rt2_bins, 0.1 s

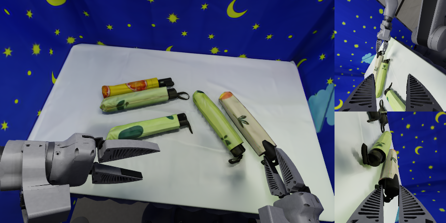R 356 -161 59, 96 -8 -28, 26 -25 93, 39. L 323 206 173, 10 -84 -54, -47 43 -77, 87. Camera 243 165 578, 46 -3 -89, -2 -100 2

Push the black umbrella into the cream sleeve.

0 129 128 126 146 133 124 217 127 129 127 129 129 128 68
